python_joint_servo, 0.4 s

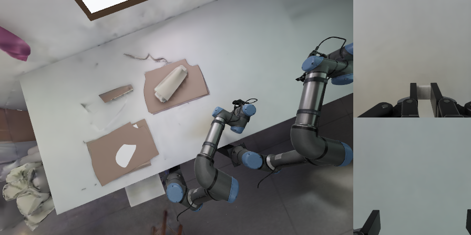R joints -127 -112 -66 -92 90 -73, 440 -799 316, 0 0 -100, 57 -82 0, 88. L joints -141 -128 -77 -66 90 -25, 348 -340 79, 0 1 -100, -45 -89 0, 16. Camera 409 122 1238, 8 -3 -100, -37 -93 0
right.servo_j([-2.216, -1.960, -1.150, -1.608, 1.576, -1.273])
right.gripper.move(0.088)
left.servo_j([-2.454, -2.237, -1.336, -1.147, 1.575, -0.433])
left.gripper.move(0.016)

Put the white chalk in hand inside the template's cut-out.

left.servo_j([-2.361, -2.041, -1.496, -1.179, 1.575, -0.339])
left.gripper.move(0.000)
